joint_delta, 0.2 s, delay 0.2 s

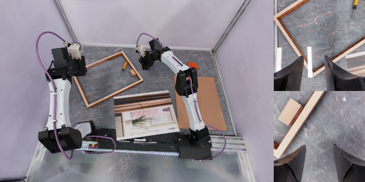R joints 26 145 130 -42 -24 -35, 509 7 72, 27 59 -76, 93 -37 4, 49. L joints 14 64 69 -47 10 9, 299 354 268, 76 0 -65, 1 -100 0, 37. Camera -166 33 910, 48 2 -88, 6 -100 1

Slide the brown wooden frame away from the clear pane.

R500506517469474501501 L500500500500500500499
